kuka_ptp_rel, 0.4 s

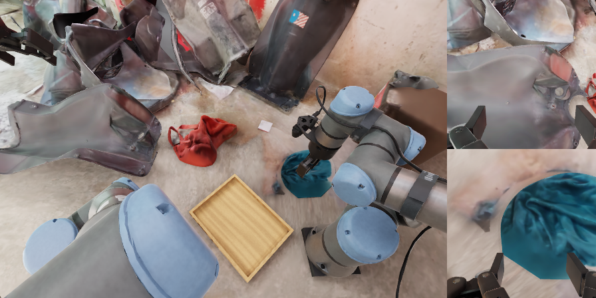R joints -47 -51 -150 -69 91 5, 235 -310 106, 0 0 -100, 61 -79 -1, 65. L joints -46 -53 -111 -86 71 41, 366 405 425, 46 0 -89, -2 -100 0, 87. Camera -109 0 755, 55 -5 -83, -5 -100 2

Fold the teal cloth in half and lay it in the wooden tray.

R: PTP_REL {A1 4.42, A2 0.06, A3 -2.68, A4 2.67, A5 -0.04, A6 4.90}
R: GRIP(65.2)
